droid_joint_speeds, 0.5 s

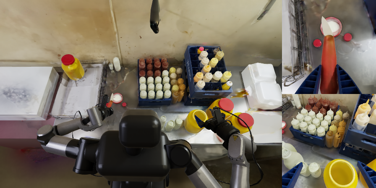R joints 62 -49 -71 -129 56 -57 43, 243 -421 401, 76 29 -59, 38 -92 3, 102. L joints -23 73 -38 -142 -150 -75 -153, 359 220 212, 56 -7 -82, -14 -99 -1, 27. Camera -106 -34 1343, 46 0 -89, 0 -100 0

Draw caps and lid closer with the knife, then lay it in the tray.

[0.00, 0.00, 0.00, 0.00, 0.00, 0.00, 0.00, 0.00, 0.88, -0.20, 0.59, 0.27, -0.79, 0.61, 0.04, 1.00]
